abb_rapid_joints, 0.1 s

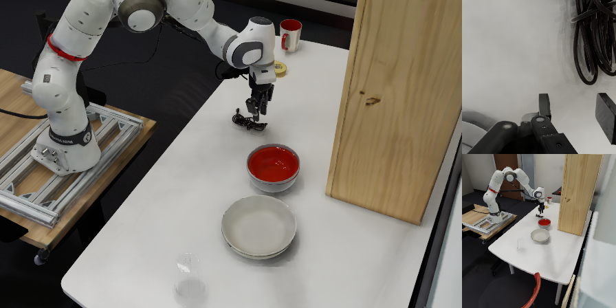R joints 29 34 16 -111 -26 140 70, 450 416 106, 8 -9 -99, 15 99 -8, 40. Camera 1025 -983 1406, -31 64 -70, 90 44 0
MoveAbsJ [28.9,33.5,16.0,-111.2,-25.7,139.9,70.0], vmax, fine, tool0;
g_MoveTo 39.7;

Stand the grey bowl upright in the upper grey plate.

MoveAbsJ [25.1,33.8,17.3,-104.9,-21.7,130.3,62.7], vmax, fine, tool0;
g_MoveTo 40.1;
